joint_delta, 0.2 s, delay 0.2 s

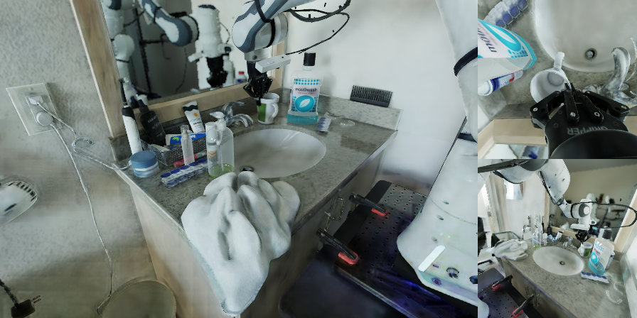R joints -5 34 -13 -90 0 124 -6, 668 -221 93, -2 -13 -99, 20 97 -13, 6. Camera 68 531 380, 60 -63 -50, -73 -69 -1

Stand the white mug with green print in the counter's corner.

R511453499476487473511494
